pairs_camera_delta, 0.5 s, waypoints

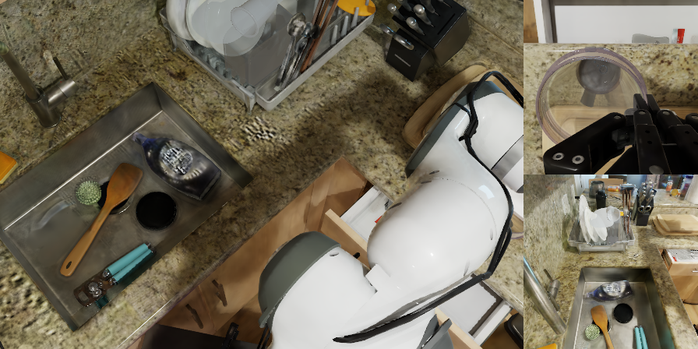R 433 37 1050, 0 44 90, -68 -66 32, 6. Camera 1319, 0 -44 -90

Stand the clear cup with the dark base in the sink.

position x=-145 y=-82 z=+41 rotation rx=+0.6 ry=-9.6 rz=-17.5 grip=-6
